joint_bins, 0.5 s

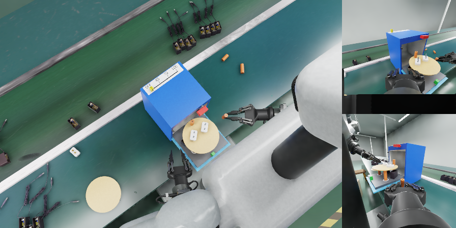R joints -116 46 26 101 19 37 -28, 212 -152 97, 59 77 -24, 80 -60 3, 16. L joints 18 -21 106 -132 -30 -18 -64, 206 121 153, 76 -41 -50, -48 -88 -1, 35. Camera 89 247 1242, 22 -18 -96, -58 -81 1

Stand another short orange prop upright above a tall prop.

128 105 143 144 157 123 81 0 101 127 108 111 37 171 139 120
